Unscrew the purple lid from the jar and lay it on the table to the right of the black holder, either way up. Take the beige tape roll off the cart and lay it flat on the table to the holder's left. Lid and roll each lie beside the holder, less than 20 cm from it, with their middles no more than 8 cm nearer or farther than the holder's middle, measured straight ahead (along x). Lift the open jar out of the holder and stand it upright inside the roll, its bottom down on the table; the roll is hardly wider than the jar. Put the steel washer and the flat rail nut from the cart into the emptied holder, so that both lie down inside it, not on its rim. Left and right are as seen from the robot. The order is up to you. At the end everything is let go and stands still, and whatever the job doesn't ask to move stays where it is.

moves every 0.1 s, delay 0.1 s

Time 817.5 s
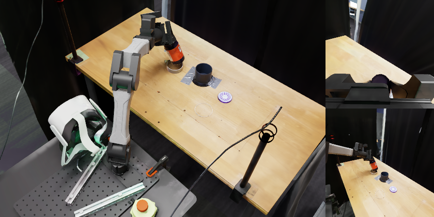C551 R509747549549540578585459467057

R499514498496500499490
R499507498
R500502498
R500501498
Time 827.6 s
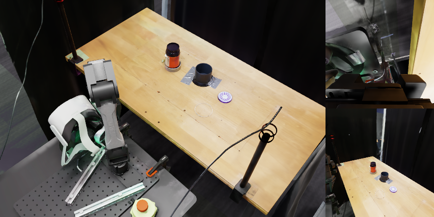C551 R449778453513597477586500550035

R491517496497504501500
R493516497498504501500
R494515498498504501500
R494515498498503501500
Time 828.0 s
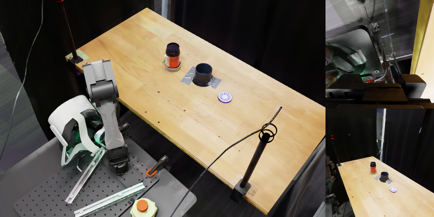C551 R449779452513596476587501550035

R494515499498503501500
R495513499
R496509501
R497504503
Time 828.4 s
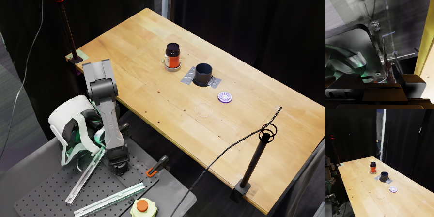C551 R448782452512596474588502548035

R498501502
hold
hold
hold
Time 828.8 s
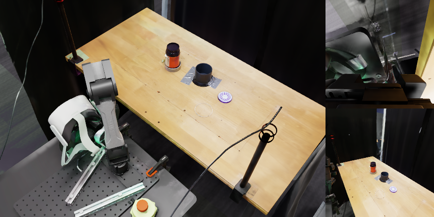C551 R447782452511596475588502547035

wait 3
R499504500
R498507500
R497510500
R497510500
R498510500
R499510500
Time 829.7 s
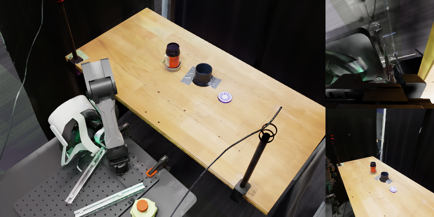C551 R446785452512596474588502548035

R499510500
R499509500
R499506501
R499505501
